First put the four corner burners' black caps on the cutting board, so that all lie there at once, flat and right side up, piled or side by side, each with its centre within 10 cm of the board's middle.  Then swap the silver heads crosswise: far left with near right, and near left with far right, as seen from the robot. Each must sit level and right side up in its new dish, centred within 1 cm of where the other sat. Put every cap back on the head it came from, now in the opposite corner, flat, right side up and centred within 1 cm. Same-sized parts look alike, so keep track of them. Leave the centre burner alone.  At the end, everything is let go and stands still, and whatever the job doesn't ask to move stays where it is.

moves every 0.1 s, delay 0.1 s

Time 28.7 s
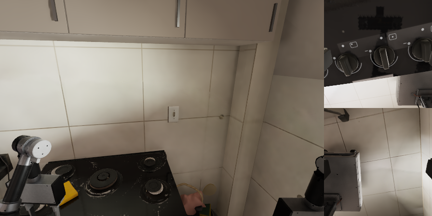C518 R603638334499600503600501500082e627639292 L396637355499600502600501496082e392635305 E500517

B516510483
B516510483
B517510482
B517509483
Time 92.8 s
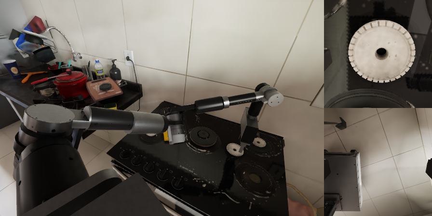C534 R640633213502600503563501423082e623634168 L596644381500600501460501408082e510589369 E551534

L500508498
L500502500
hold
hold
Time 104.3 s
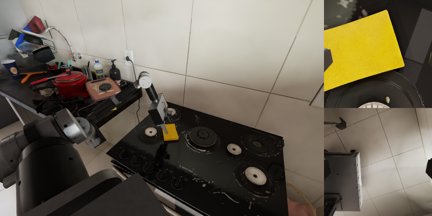C534 R640633213502600503563501423082e623634168 L508638407537593494482501402082e410616384 E551534

L447505516500502501500
L464510510
L478514507
L490515503
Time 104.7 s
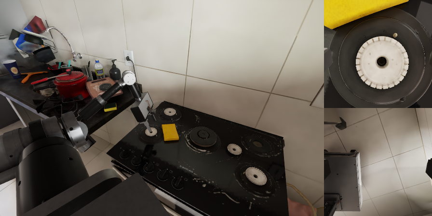C534 R640633213502600503563501423082e623634168 L486641413536593492477501403082e397618376 E551534

L497514500
L499507499
hold
hold
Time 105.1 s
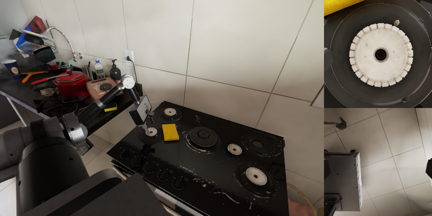C534 R640633213502600503563501423082e623634168 L485645414537593492477500403082e396620374 E551534

hold
L500507500
L501513500
L500514499
L500512499
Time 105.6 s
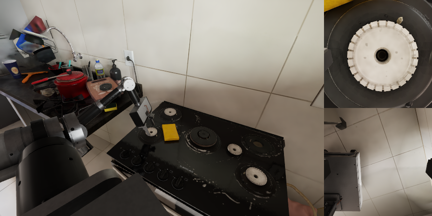C534 R640633213502600503563501423082e623634168 L485649414537593492477501403082e396621372 E551534

L500509499
L500507499
L500504500500500500473
L500501500500500500473
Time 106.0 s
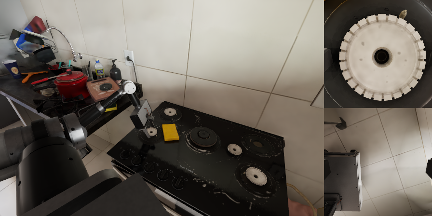C534 R640633213502600503563501423082e623634168 L485652413537593492477501403075e395623371 E551534

L500500500500500500488
L500500500500500500488
L500500500500500500488
hold
L500495500
L500491500
L502482500
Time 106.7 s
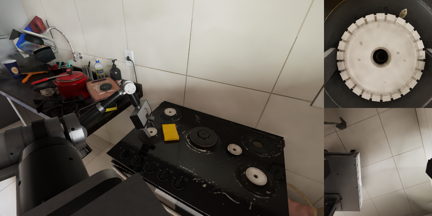C534 R640633213502600503563501423082e623634168 L485652413537593492477501403068e395623371 E551534

L504475500
L517475499
L530478497501498500490
L547486495500496500490
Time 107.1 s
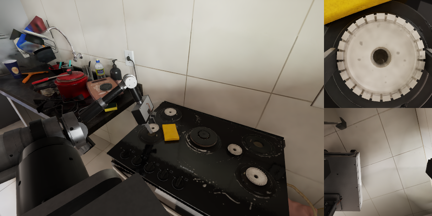C534 R640633213502600503563501423082e623634168 L489644413536593492479500402068e399619377 E551534

L559493493500495500490e541497522
L564496491501495500490e549501519
L567497490500494499490
L567497490500493499490
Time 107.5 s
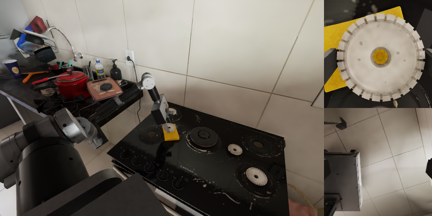C534 R640633213502600503563501423082e623634168 L513641409536593495487500401068e416617385 E551534

L567497491500492499490
L567497490500492500490
L567498490500492500490
L568497490500491499490
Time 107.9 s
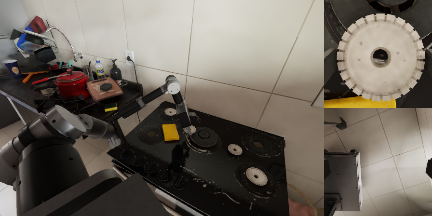C534 R640633213502600503563501423082e623634168 L541641406536593500500500400068e440618388 E551534

L567497489500491499490
L567497489500491500490
L567497489500491500490
L567497489500491499490
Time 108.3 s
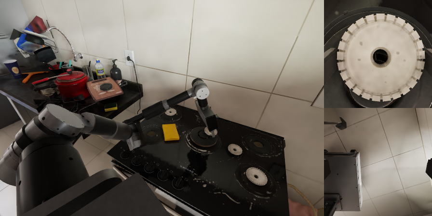C534 R640633213502600503563501423082e623634168 L568641402536593506515500401068e465616385 E551534

L567497489500491499490
L567497489500492500490
L567497489500493500490
L566497490500494500490
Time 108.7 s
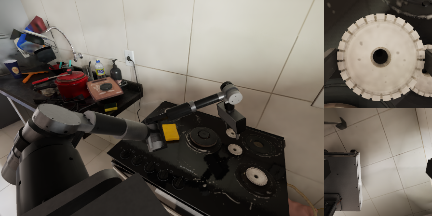C534 R640633213502600503563501423082e623634168 L596641399535593511528500404068e489608377 E551534

L565498489500494500490
L556502490500496500490
L548507491500497500490
L530515495
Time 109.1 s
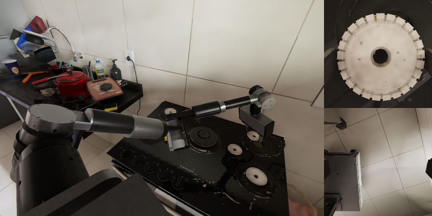C534 R640633213502600503563501423082e623634168 L621643395534593513536500407068e510595366 E551534

L515519496
L505519498
L501514499
L500510500
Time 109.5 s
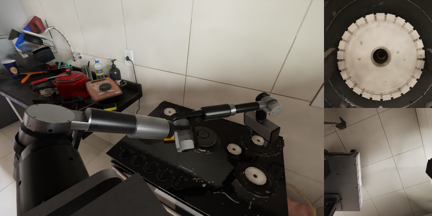C534 R640633213502600503563501423082e623634168 L627650394534593514537500407068e516590361 E551534

L500508500
L500504500500500500515
L500501500500500500515
L500500500500500500506
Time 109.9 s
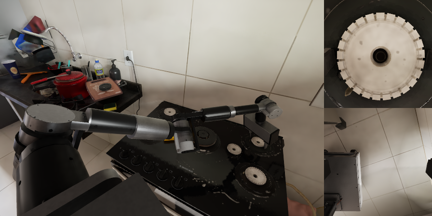C534 R640633213502600503563501423082e623634168 L628652394534593514537500407079e516591361 E551534

hold
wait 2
L500494500
L500488500
L497479499500500501500
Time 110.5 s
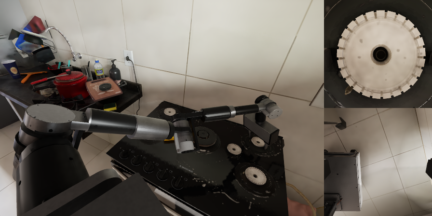C534 R640633213502600503563501423082e623634168 L627652394534593514537500407082e515590361 E551534

L494472498
L480474494498502505500
L465481489496503510500
L453488485495503516500
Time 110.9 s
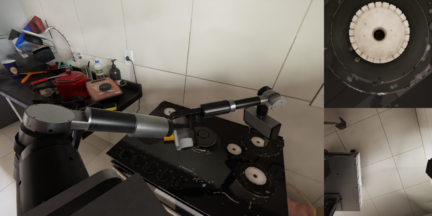C534 R640633213502600503563501423082e623634168 L620643391527595511535501406082e514589363 E551534

L444494482493505520500
L448499483494504516500
L455503486496503512500
L469511490497502507500
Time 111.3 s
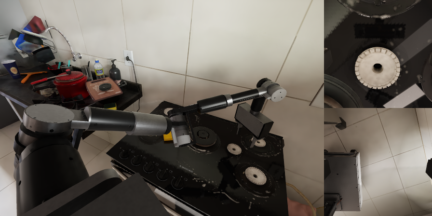C534 R640633213502600503563501423082e623634168 L599640384504600502529501404082e512590366 E551534

L482515495
L491515498
L497514499
L500507500
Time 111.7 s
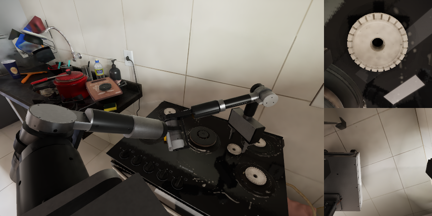C534 R640633213502600503563501423082e623634168 L592645382500600500528500404082e508596368 E551534

L500502500
hold
hold
L499506502
L498513503
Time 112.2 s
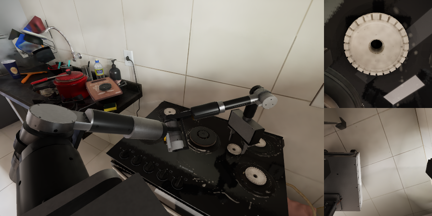C534 R640633213502600503563501423082e623634168 L592647382500600500528500404082e508597367 E551534

L497515502
L498513501
L499510501
L500507500
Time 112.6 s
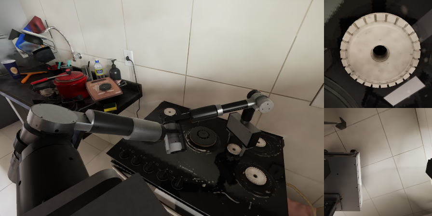C534 R640633213502600503563501423082e623634168 L591652383500600500528500404082e506599367 E551534

L500504500500500500473
L500502500500500500473
L500500500500500500488
L500500500500500501488
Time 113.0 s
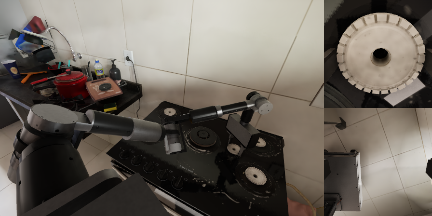C534 R640633213502600503563501423082e623634168 L591654383500600500528500404068e506600367 E551534

L499500500500500501488
hold
hold
hold
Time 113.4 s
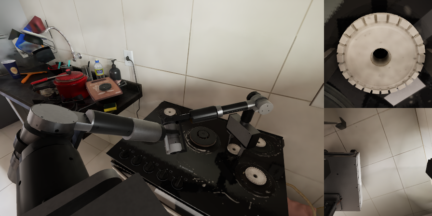C534 R640633213502600503563501423082e623634168 L591654383500600500528500404068e506600367 E551534

hold
L500495500
L500491500
L499480501
L497471501
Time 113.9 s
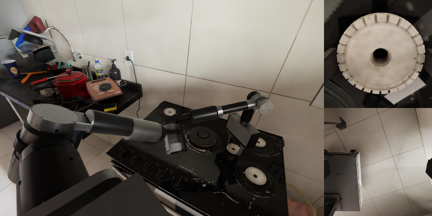C534 R640633213502600503563501423082e623634168 L590652383498600500528501404068e506599368 E551534

L483471505
L470475509
L452485515
L440494518
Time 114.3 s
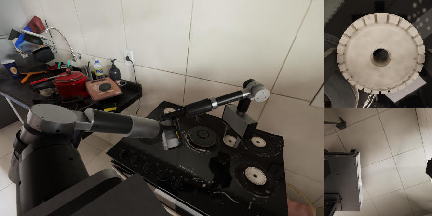C534 R640633213502600503563501423082e623634168 L581640386499600501528501404068e501600372 E551534

L434500520
L434501520
L433502520
L432501520
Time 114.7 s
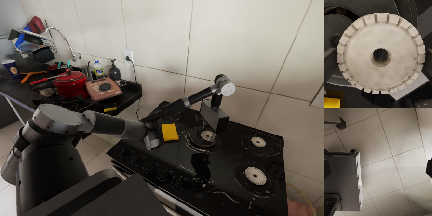C534 R640633213502600503563501423082e623634168 L554640394499600500528501404068e480611381 E551534

L432501520
L433501519
L432501519
L432501520
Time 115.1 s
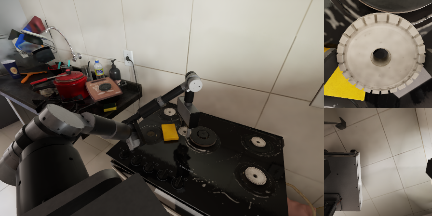C534 R640633213502600503563501423082e623634168 L530640401499600500528500404068e460617386 E551534

L432501520e444509498
L432501519e445508495
L439505516
L444509516
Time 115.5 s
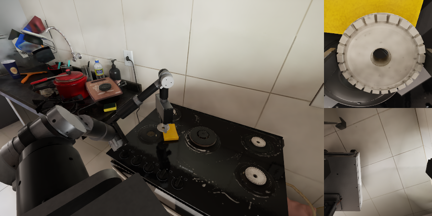C534 R640633213502600503563501423082e623634168 L498641410499600500528500404068e435621386 E551534

L462517510
L478524505
L491522501
L497517500
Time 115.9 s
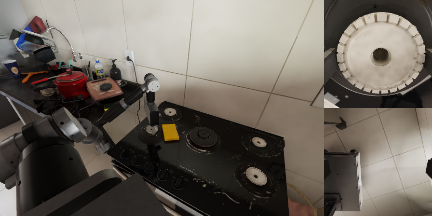C534 R640633213502600503563501423082e623634168 L485648413499600500528500404068e420623382 E551534

L499511500
L499508500e502508493
L500505500500500500515e504507494
L501502499500500499515
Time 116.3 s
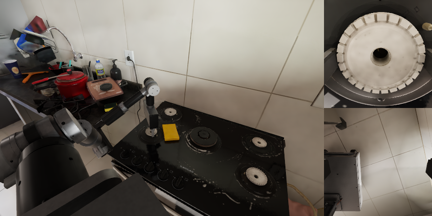C534 R640633213502600503563501423082e623634168 L484652414499600500528501404072e419625379 E551534

L500500499500500500506
hold
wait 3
L500494500
L500488500
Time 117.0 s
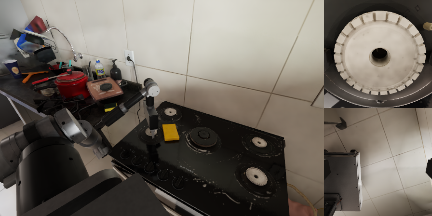C534 R640633213502600503563501423082e623634168 L484653413499600500528500404082e420626379 E551534

L497475504500498499500
L495466507501497499500
L483461519502493499500
L472459529502488499500
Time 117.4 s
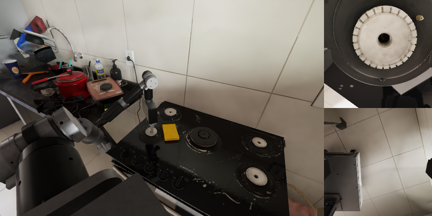C534 R640633213502600503563501423082e623634168 L483644414499600500530500405082e422623382 E551534

L464462538503483498500e495483511
L461466541504481497500e493484509
L459468541503478497500
L458467542503475497500
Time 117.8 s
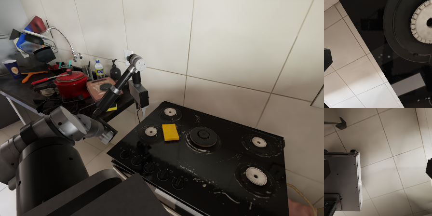C534 R640633213502600503563501423082e623634168 L469629429502600504550503414082e419616386 E551534

L458468542504473497500
L458470542505473497500
L457473543505473497500
L456474543504472497500
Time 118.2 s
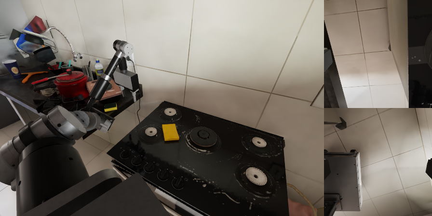C534 R640633213502600503563501423082e623634168 L449615449503599511583504444082e414606391 E551534

L454477544504472497500
L454480545504473497500
L453485544503475497500
L453489544503476498500
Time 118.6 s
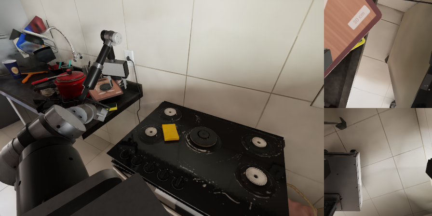C534 R640633213502600503563501423082e623634168 L430607469501598518598502482082e410595395 E551534

L453494545503478498500
L453497545503481498500
L457500539502486499500
L463503534501490499500
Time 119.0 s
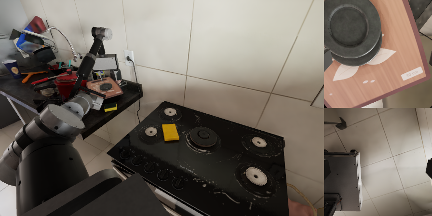C534 R640633213502600503563501423082e623634168 L411605488498597523599499512082e406583398 E551534

L475508523500494499500
L484512512
L493514506
L498513501
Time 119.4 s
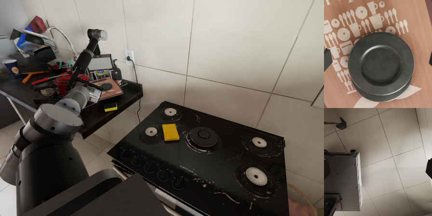C534 R640633213502600503563501423082e623634168 L401609497497597523598498520082e405575399 E551534

L499507500
L500502500
Le503504500
Le503504500
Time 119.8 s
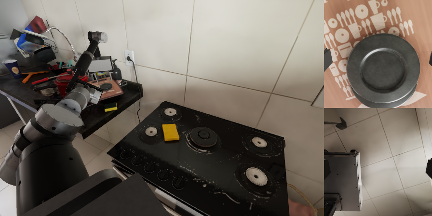C534 R640633213502600503563501423082e623634168 L401612497497597523598499520082e405576399 E551534

hold
hold
hold
L501506499
L503512499
